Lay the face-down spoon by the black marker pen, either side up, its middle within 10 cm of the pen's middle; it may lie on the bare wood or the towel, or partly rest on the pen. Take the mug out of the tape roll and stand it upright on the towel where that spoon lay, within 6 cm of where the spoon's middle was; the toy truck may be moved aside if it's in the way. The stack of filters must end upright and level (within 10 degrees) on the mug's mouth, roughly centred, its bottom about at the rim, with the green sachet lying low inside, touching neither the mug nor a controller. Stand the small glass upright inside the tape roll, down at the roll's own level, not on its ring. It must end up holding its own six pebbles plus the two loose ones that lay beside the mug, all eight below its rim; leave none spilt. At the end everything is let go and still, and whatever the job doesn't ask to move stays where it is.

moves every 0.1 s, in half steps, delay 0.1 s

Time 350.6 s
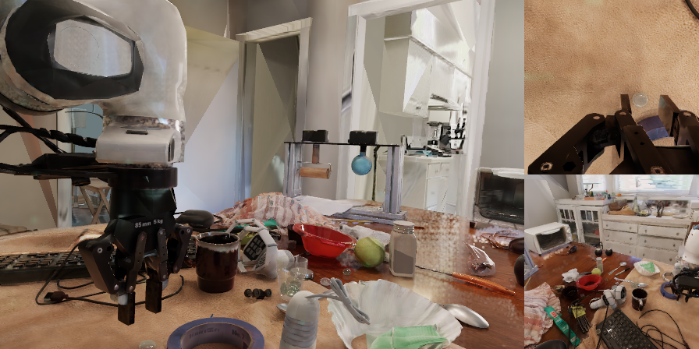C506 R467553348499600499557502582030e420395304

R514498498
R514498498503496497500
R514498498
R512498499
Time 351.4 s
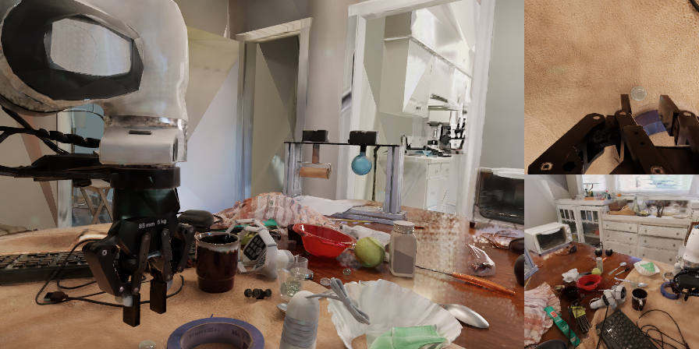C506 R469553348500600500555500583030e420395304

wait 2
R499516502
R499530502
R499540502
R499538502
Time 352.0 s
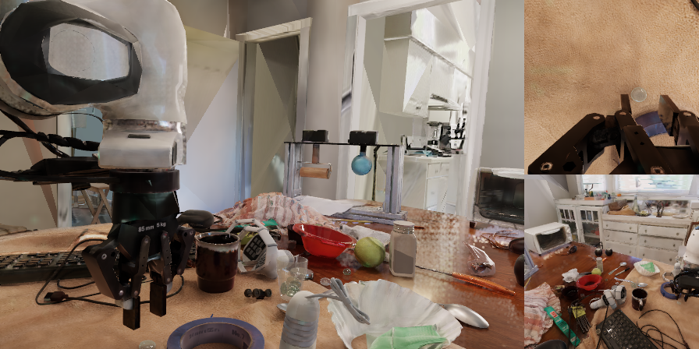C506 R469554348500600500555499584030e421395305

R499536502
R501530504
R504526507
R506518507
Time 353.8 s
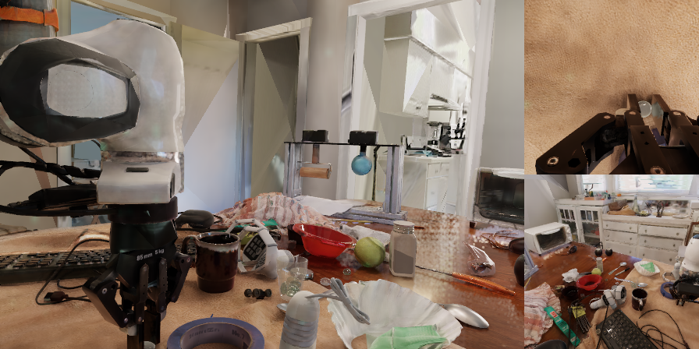C506 R469561348501600501554499584016e428399312

R498512501499502502484
R498510501499502502484
R498510501
R498510501
R498510501
R498510501
R498510501
R498510501
R498510501
R498510501
R498510501
R498510501
R498510501
R498510501
R498510501
R498510501
R498510501
R498510501
R498510501
R501482502
R502452506
R518424518499494502490
R532398532499486502490
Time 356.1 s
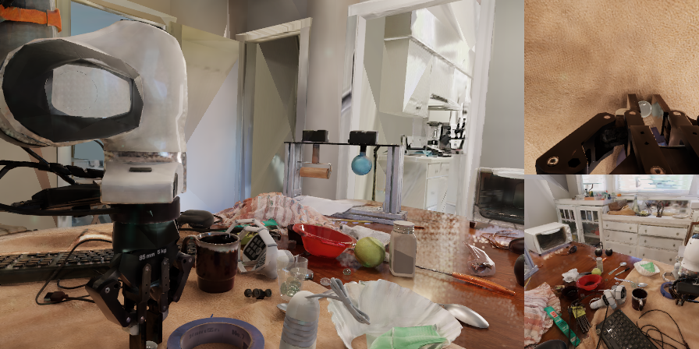C506 R470560349500600500554500584016e427398311

R549396546500474500490
R557406554500468500490
R552428550501466502490
R553444553501466504490
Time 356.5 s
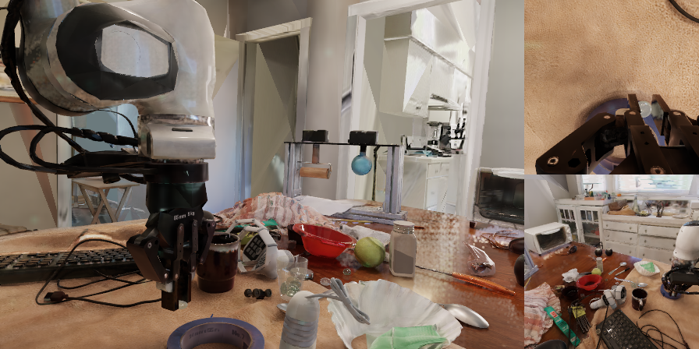C506 R478550355502600500543499590016e423396308

R556454557499464504490
R556460559499464504490
R560466564500464506490
R561468568500464506490
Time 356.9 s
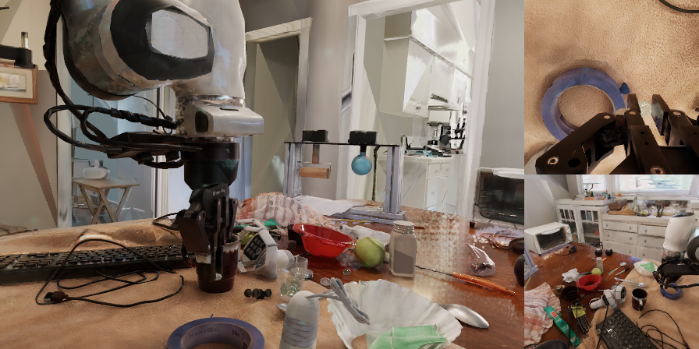C506 R489544364503600500524499597016e425397309

R561470568500464506490
R562468570500464506490
R562466572500462508490
R562466570500464508490
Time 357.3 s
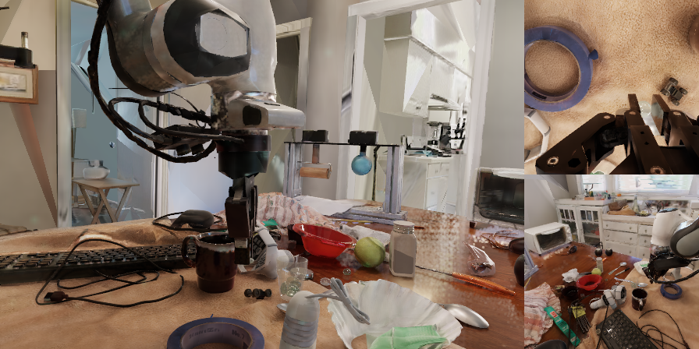C506 R498542371503600500508500600016e429399313

R562468572500462508490
R563472573500460508490
R552476564500464508490
R541486555502470508490
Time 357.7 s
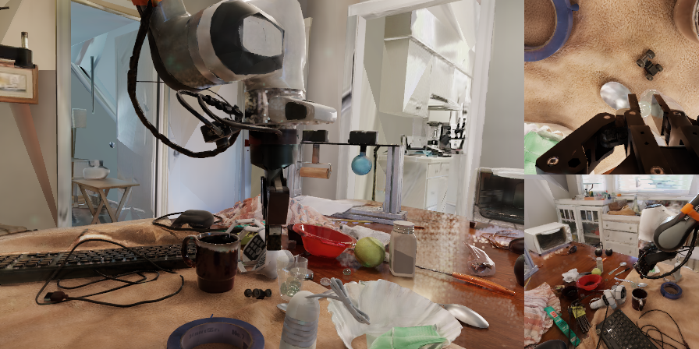C506 R508539380503600499488501599016e435403318

R530496546502474506490
R519504536502482506490
R513508530502490506490
R507510523502494506490
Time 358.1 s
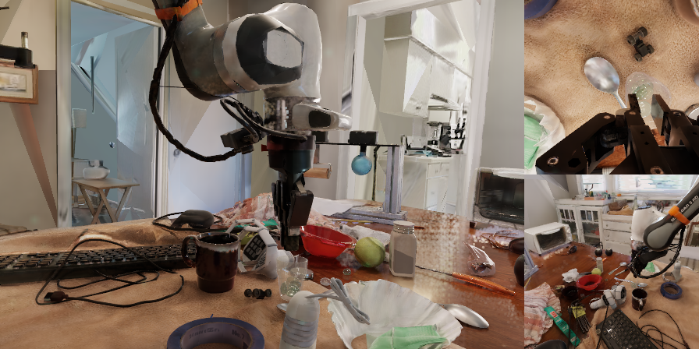C506 R514542385502600499477501597016e440407322

R504506520502496506490
R503502516
R500492515
R500490515
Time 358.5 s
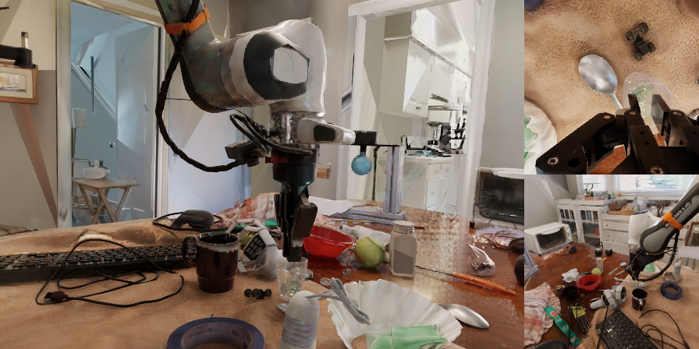C506 R515547387501600498475502597016e443410324

R498490513
R498492513
R498494513
R498490513
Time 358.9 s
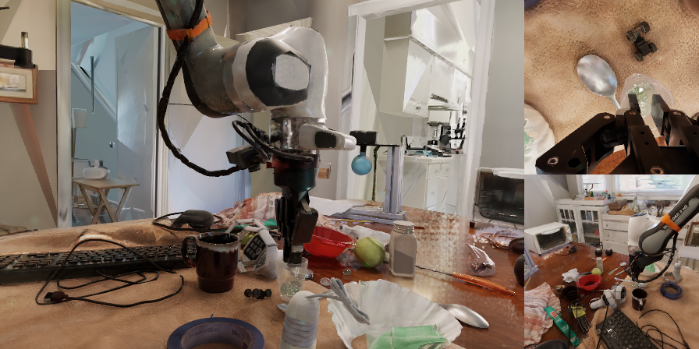C506 R515548387501600498475502597016e444411325

R499486513
R499480513
R499476513
R498476513
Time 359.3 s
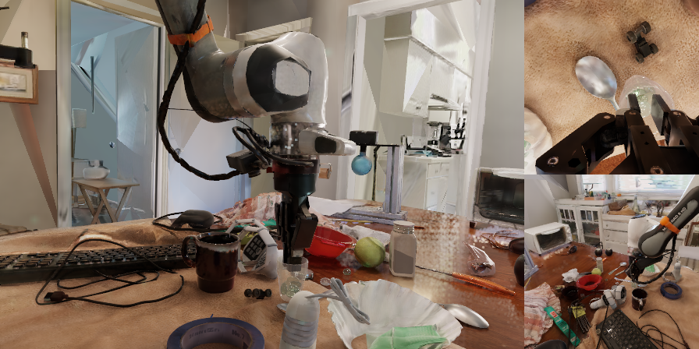C506 R515550387500600498475502597016e445412326

R498476513
R496478509
R495480506
R494484500
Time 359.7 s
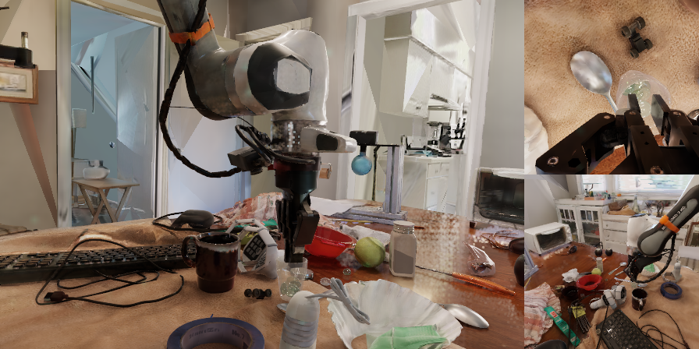C506 R516548389501600500474500597016e445412325

R491488496
R490492495
R490498493
R490500493
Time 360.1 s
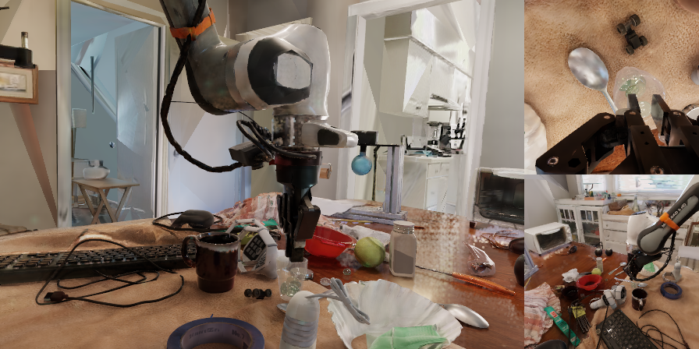C506 R516547389501600501475499597016e445411325

R492502494
R494502495
R497500497
hold
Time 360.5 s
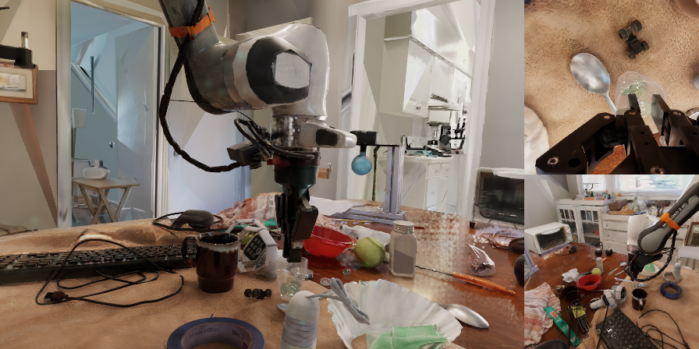C506 R515547388500600500475500597016e444411325

hold
hold
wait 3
R500500500500500500540
R500500500500500500540
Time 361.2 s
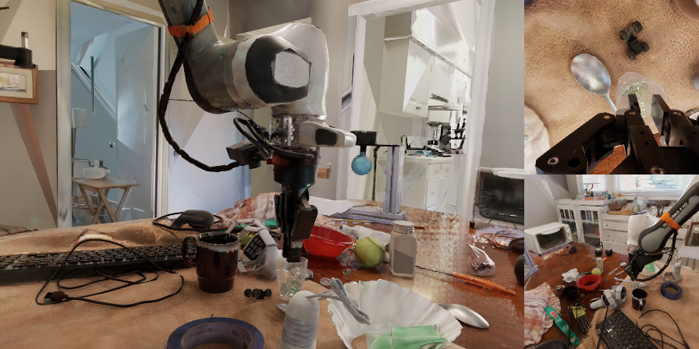C506 R515547388500600500475500597016e444411324

R500500500500500500540
R500500500500500500540
R500500500500500500537
R500500500500500500528
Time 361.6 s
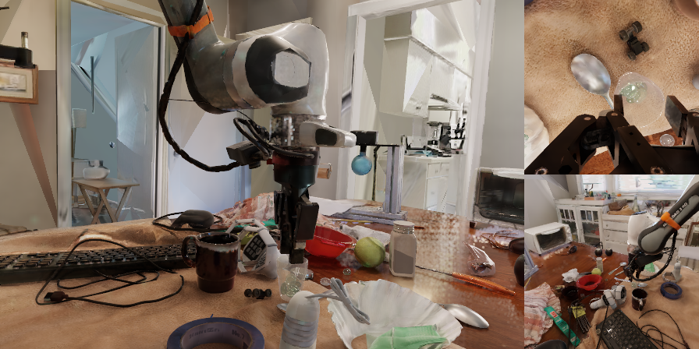C506 R515547388500600500475500597050e444411324

R500500500500500500519
R500500500500500500511
hold
hold
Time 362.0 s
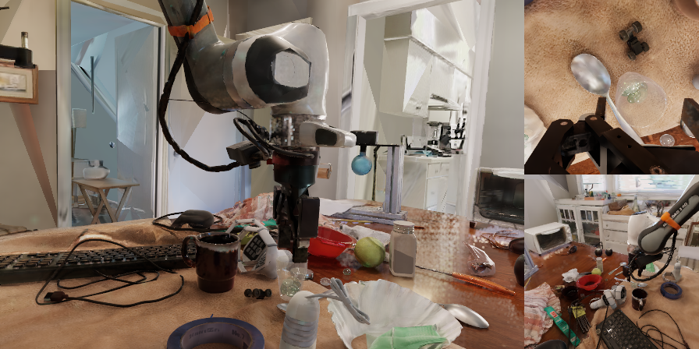C506 R515547388500600500475500597070e444411324

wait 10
R501514498
R503528495
R503540495
R506552498
R511546503
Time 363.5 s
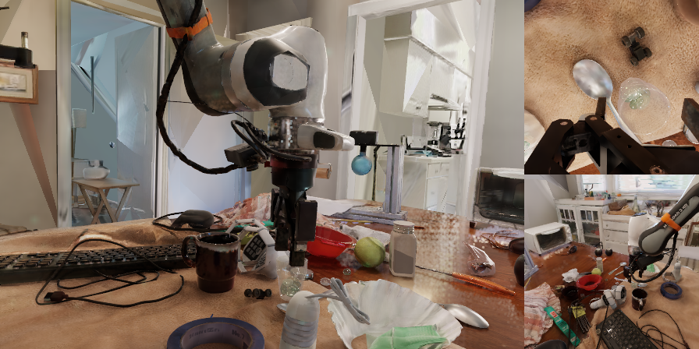C506 R513549387498600499475500597070e444411325

R514536506
R516526506
R519518507
R519514507
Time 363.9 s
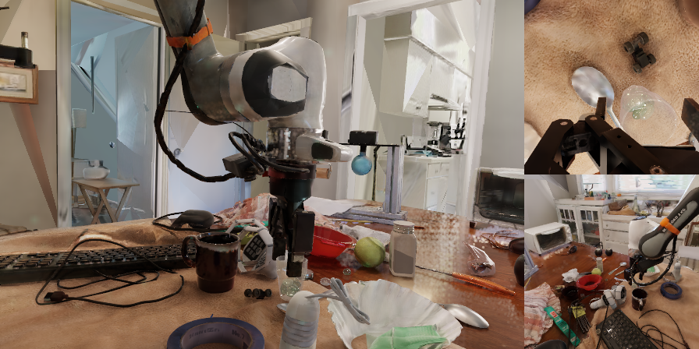C506 R513552387498600499475501597070e446413326

R519514507
R516514506501500498460
R512512505501500498460
R510508505499500498460
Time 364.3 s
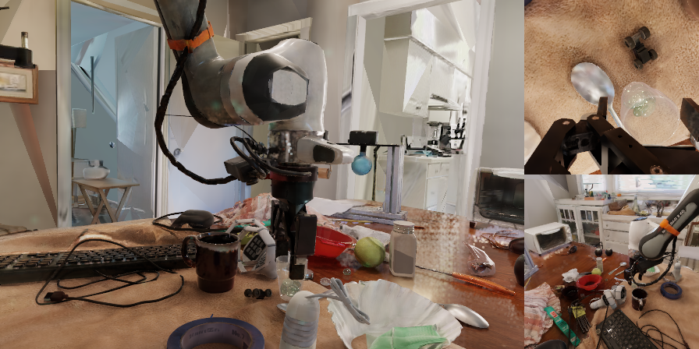C506 R514553387499600500475500597058e446413326

R506502507500500500460
R506500505500500500460
R502500501500500500460
R500500500498500501460
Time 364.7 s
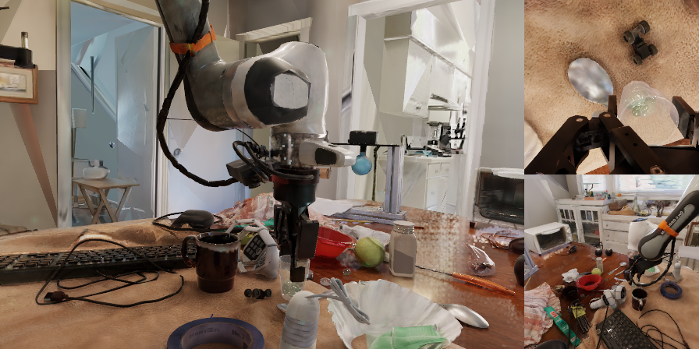C506 R515554388500600501475499597051e447414326

hold
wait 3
R497472497
R497446497
R493412490
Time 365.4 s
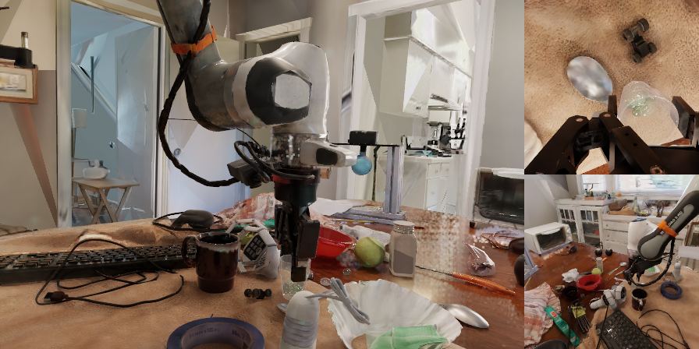C506 R515553388499600500475500597051e446413326

R486382479
R470382454500502500490
R456396434
R443420419502504499490
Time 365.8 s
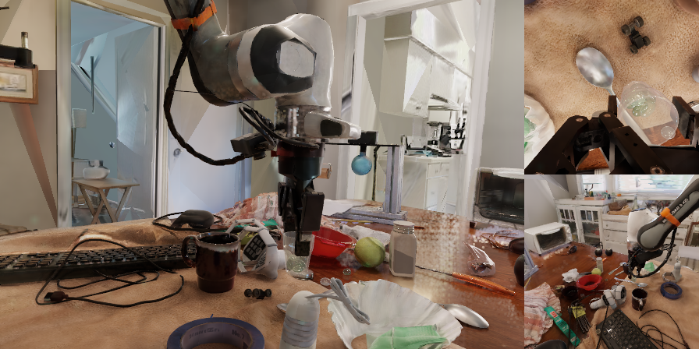C506 R516540386500600499475500597051e442408322

R432444403
R426460396502506501490
R424466395502506499490
R426468396504506499490
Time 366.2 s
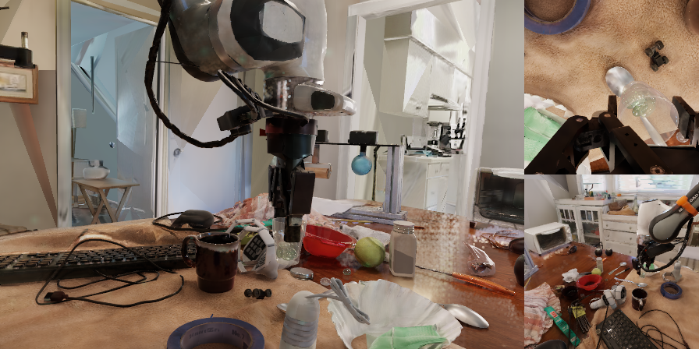C506 R510535376499600498477502597051e435402315

R427468400505506496490
R430468402505506496490
R430472402507506496490
R430476402507504496490
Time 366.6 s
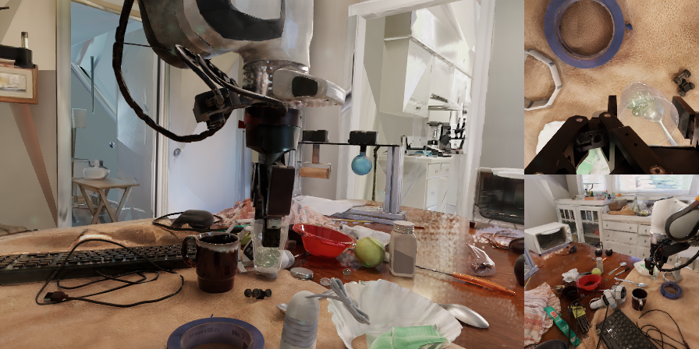C506 R502533361498600497480503598051e426397307

R430478403507504496490
R435502413507504496490
R440524424507504494490
R453552447507504494490
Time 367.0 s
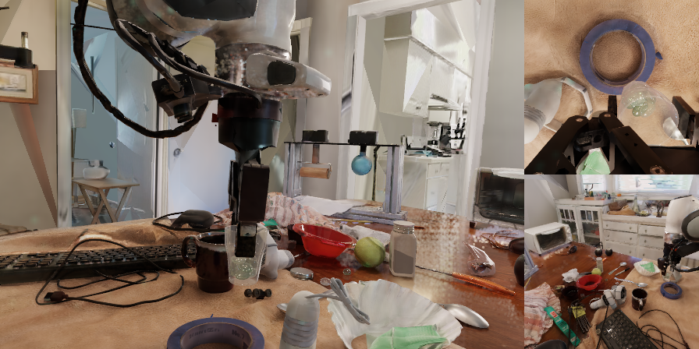C506 R495534348498600497483502598051e420394301

R467566466507502494490
R480556481505500496490
R489552491
R496548495
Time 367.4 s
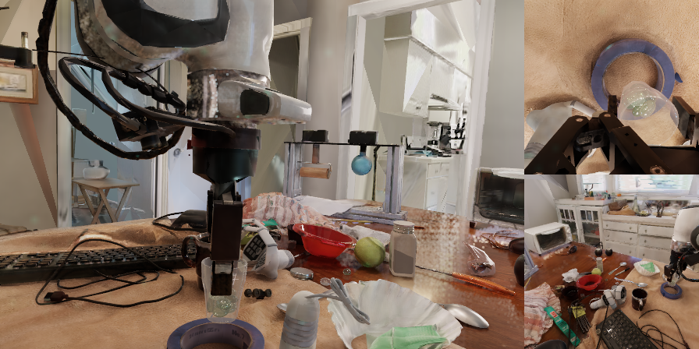C506 R491542344498600498483501599051e421395302

R499544496
R499538496
R499530496
R499522498
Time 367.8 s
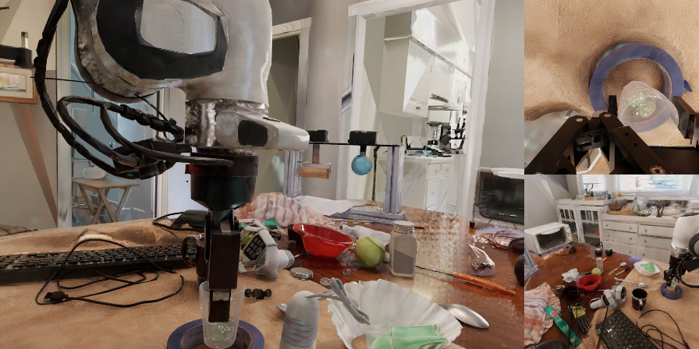C506 R490549344498600498483501599051e426396305

R499518498505502496490
R501516498505502496490
R501516498
R499516498
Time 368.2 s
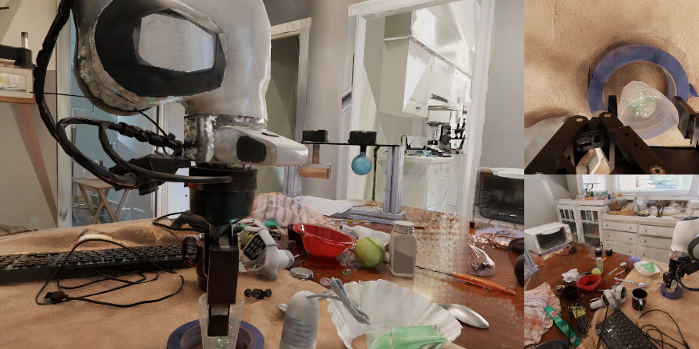C506 R490552344498600498483501599051e429398307

R499510498
R500504500
hold
hold
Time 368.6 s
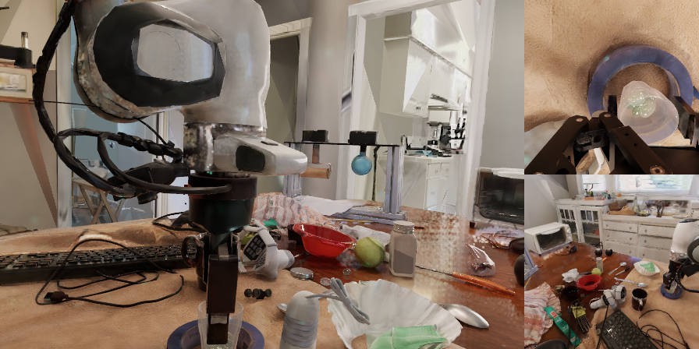C506 R490554344498600499483501599051e431398307

R500500500503500497514
R500500500503500497514
R499500498503500497514
R497500497501500498509
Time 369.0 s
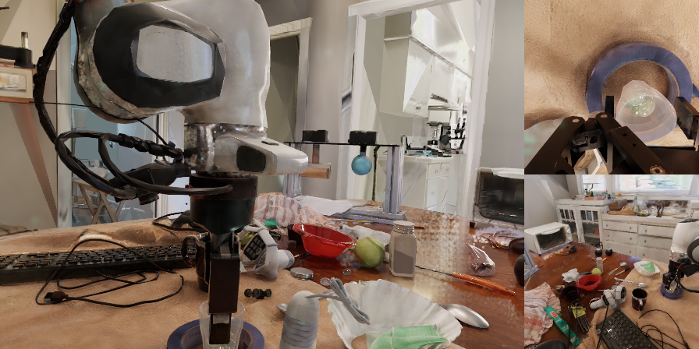C506 R491554344499600499483500599060e431398308

R494500495
R493498498
R495498497
R498496499
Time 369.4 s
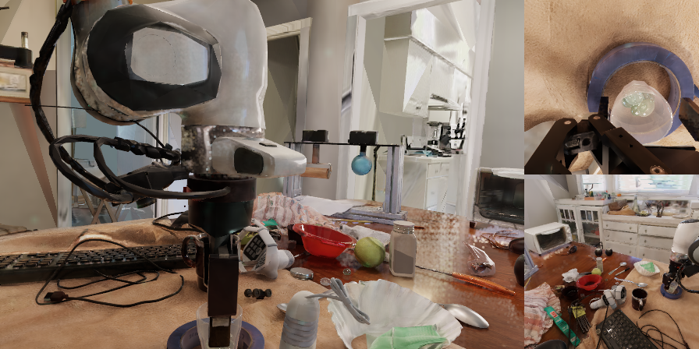C506 R491554344500600500483500599066e431398307

R498496501
R500494500
R500494500
R500494500
R500468500
R498442501
R512408505
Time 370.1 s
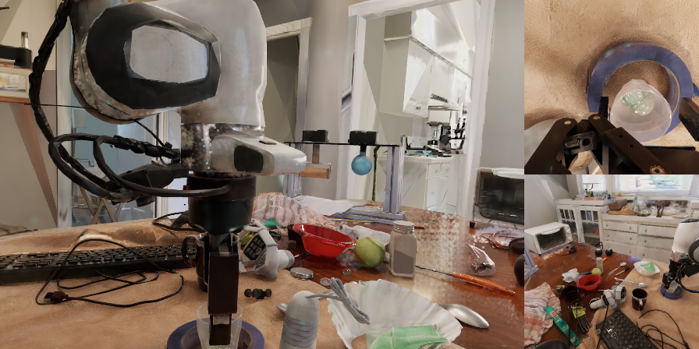C506 R491553344500600500483500599066e429398307

R526382509501498502500
R552404520503494503500
R573438529503490503500
R584476532504488507500
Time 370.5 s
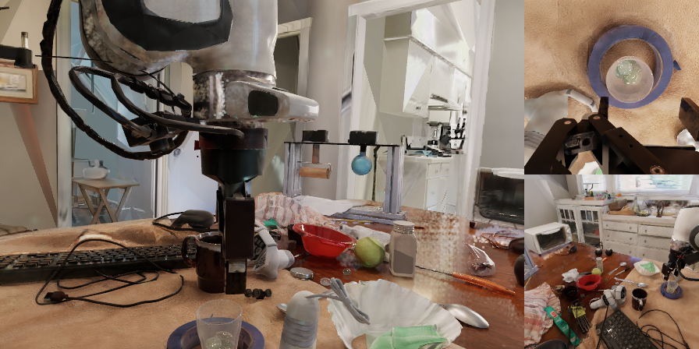C506 R497537347503600502481498598066e422395302

R590506537505488509466
R597524541505488511466
R602532543503488512468
R605536547503488512478
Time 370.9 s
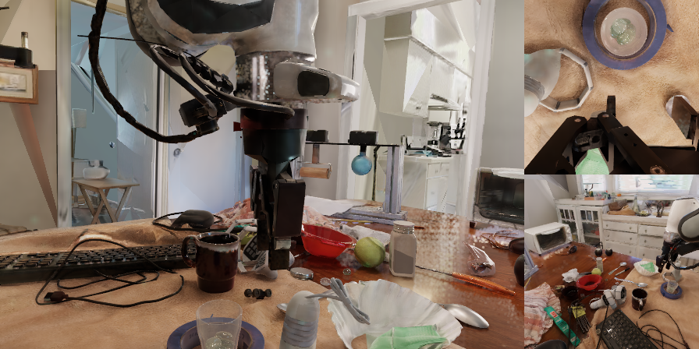C506 R507535350502600505476495597049e426396303

R606536549503488510487
R604534551505488509500
R600532550505488511500
R591532549505488511500
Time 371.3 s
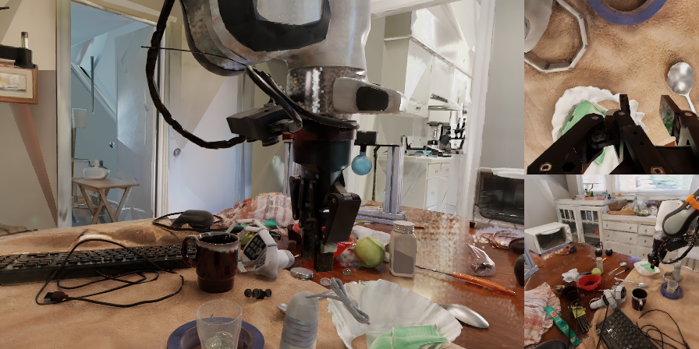C506 R522537356501600507470493595031e437401309

R580530546505490511500
R567530543505492509500
R551528539505494509500
R541526534505494509500
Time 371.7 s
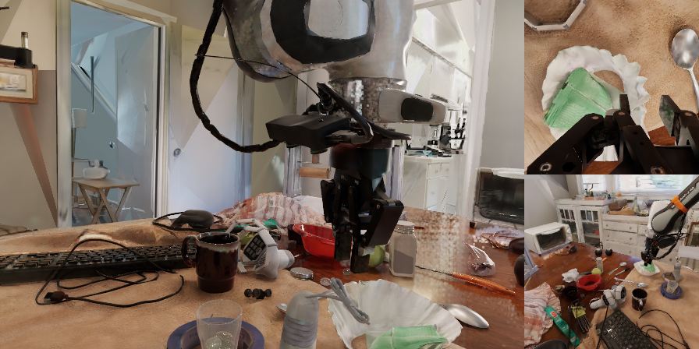C506 R532539359500600508466492594031e444406312

R534522530505496509500
R529520527505496509500
R526520524505496509500
R524520524505496509500
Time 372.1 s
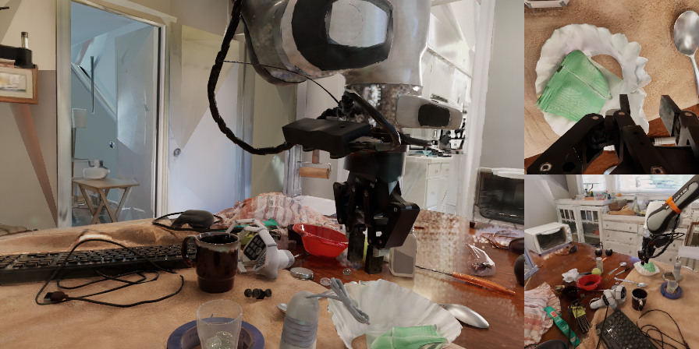C506 R537539362499600509464491593031e447409314

R521522523505498509500
R519522524505498509500
R514522521505498509500
R509520518502498508500
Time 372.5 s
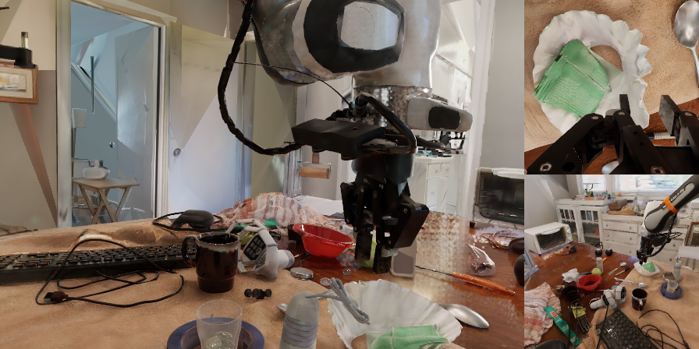C506 R539540363499599510463490592031e449410314

R504520515502498508500
R502518514502500508500
R502518514502500508500
R502518514502500508500
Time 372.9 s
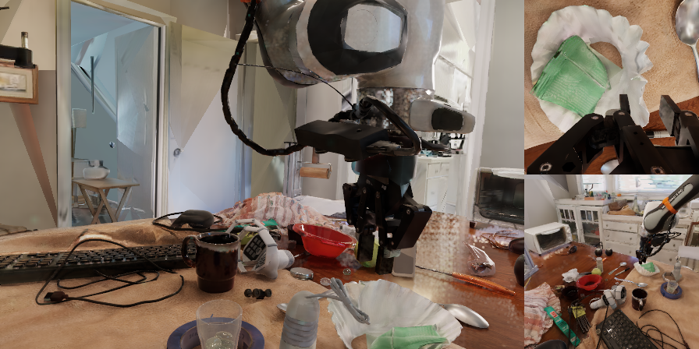C506 R540540363498599510463490592031e450411315

R504516513502500508500
R505514509
R504508505
hold
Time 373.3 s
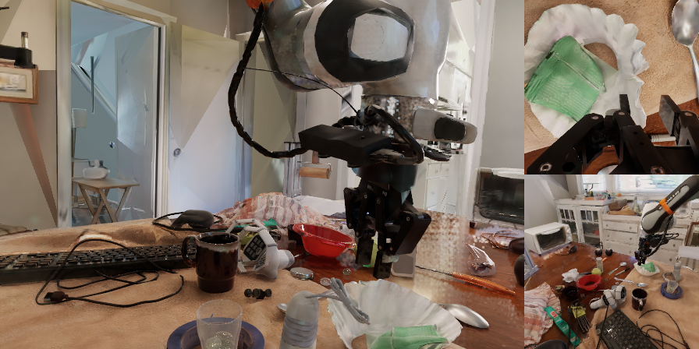C506 R540542365495599511463488592031e452413315

hold
R498494499
R498494499
R495496497
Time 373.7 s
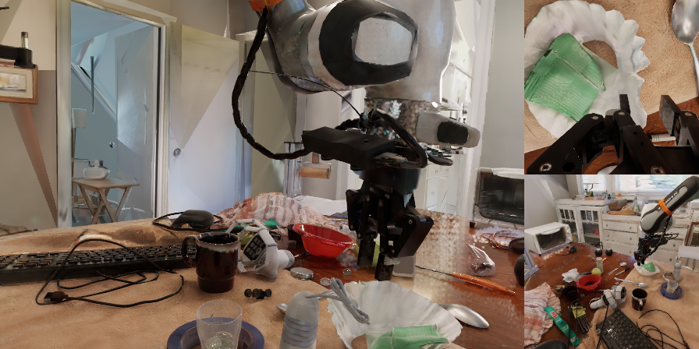C506 R540543365495599511463488592031e453414316

R495496497
R495496497
R495496497
R495496497
R495496497
R493518498
R491540498500498500500
R492554500
R497564503
R504568507
R507566508
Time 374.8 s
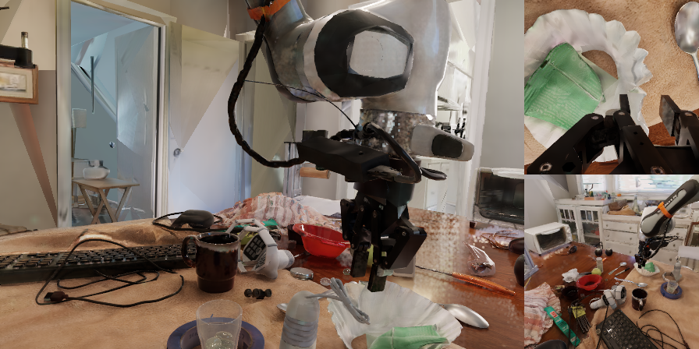C506 R538547365493599510462488592031e454415316

R510552507503498495500
R512536507502498493500
R514522506502500493500
R514514506
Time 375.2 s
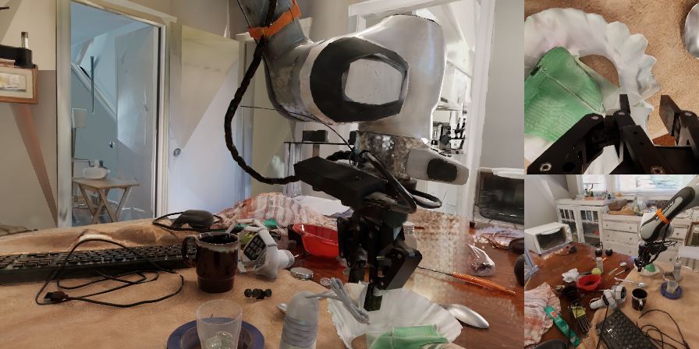C506 R537553365493599511462488592031e456417317

R512512505
R510512505
R507512504501500498468
R505512503499500498468
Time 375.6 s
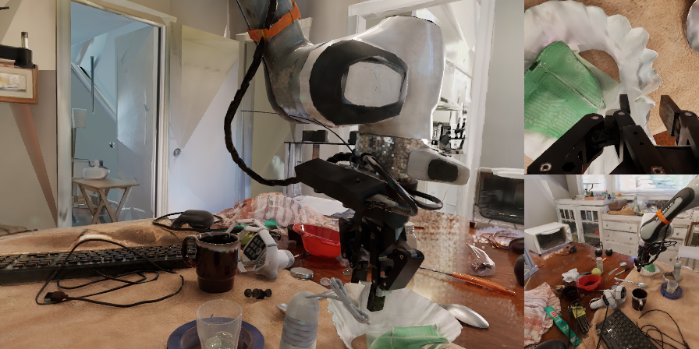C506 R539553365495599511462488592030e456418318

R502508501500500500471
R502504501500500500480
R502500501500500500489
R502496501500500500493
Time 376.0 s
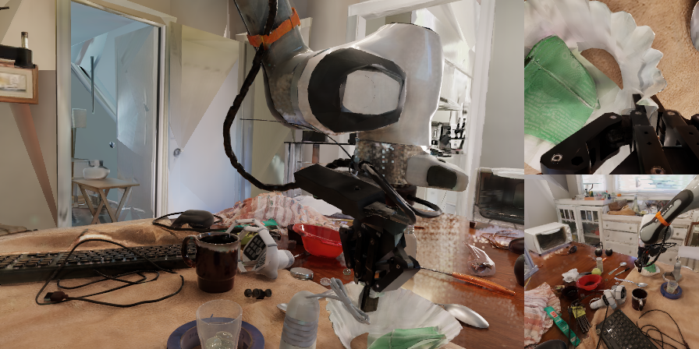C506 R539555366495599511462488592007e457418318

R502496501500500500493
R502496501500500500493
R502496501
hold
hold
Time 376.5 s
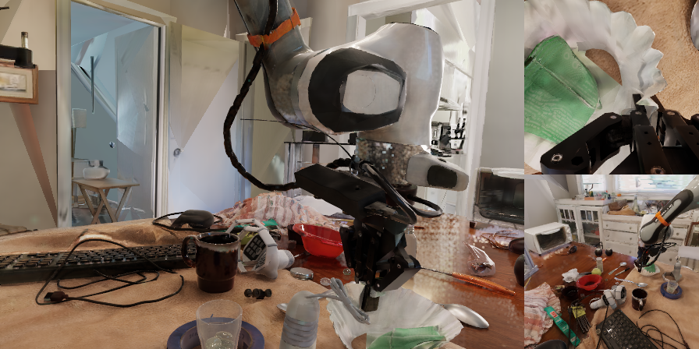C506 R539555366495599511462488592007e457418318

hold
R498472499
R496446501
R480414510
R459388518
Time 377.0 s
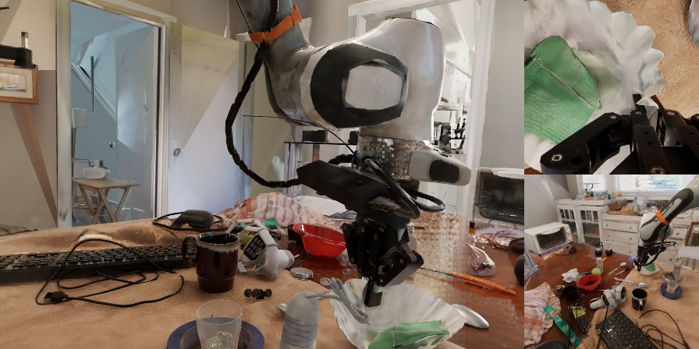C506 R540551367496599512461487591007e455416317

R436394531
R417412536
R403434538495502504493
R396452536495502504493
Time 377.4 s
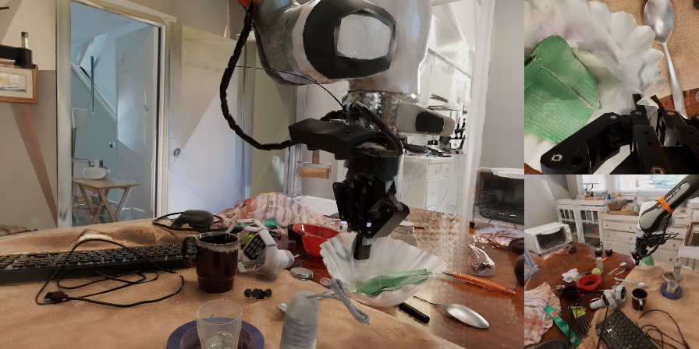C506 R536538373496599514460486591007e449411316

R397460532494504502493
R398462529494504502493
R425472513494504500493
R427470513494504500493
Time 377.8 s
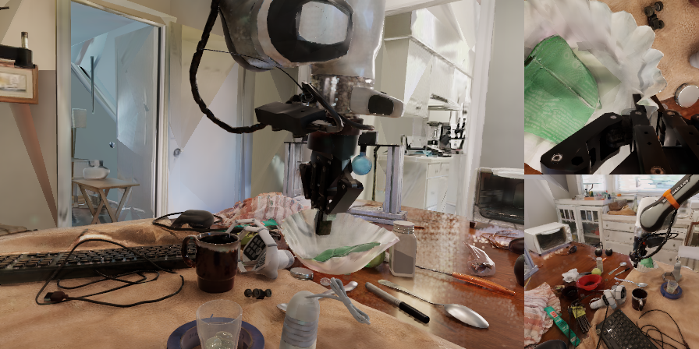C506 R522532383494599514460485590007e442406316

R425470515493504498493
R417466524493504498493
R432472516493502498493
R430470516493502498493
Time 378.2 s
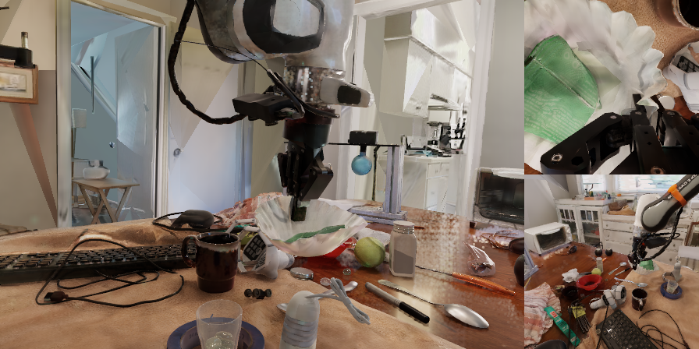C506 R513529389494599514461484591007e437403316

R428470517493502498493
R419466521491504498493
R434472511491504498493
R431470514491504498493
